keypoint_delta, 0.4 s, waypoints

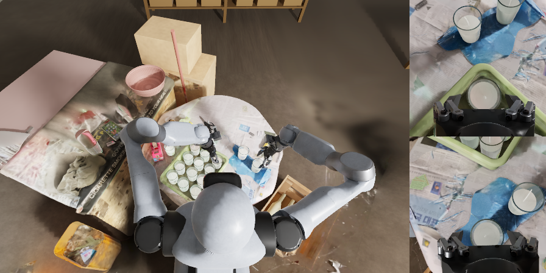R 316 1144 603, -34 94 0, 3 2 100, 82. L 68 1148 637, 33 94 6, 17 0 -98, 82. Camera 1261, 0 82 57, 100 1 0

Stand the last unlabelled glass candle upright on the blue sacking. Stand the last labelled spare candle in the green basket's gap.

R399480472512502492492498500 L411480531498499493498501503
